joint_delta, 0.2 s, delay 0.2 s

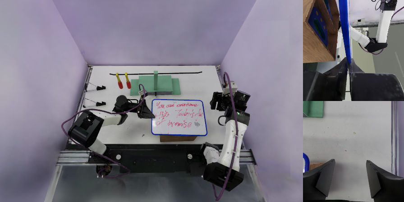R joints -26 51 56 -43 -21 -16, 259 -368 228, 81 2 -58, 2 -100 0, 60. L joints -30 91 33 63 69 -91, 180 3 217, -16 -99 3, -9 4 100, 6. Camera -165 7 950, 52 1 -86, 0 -100 -1

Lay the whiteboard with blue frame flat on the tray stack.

R500500500500500500499 L490511479482479494494
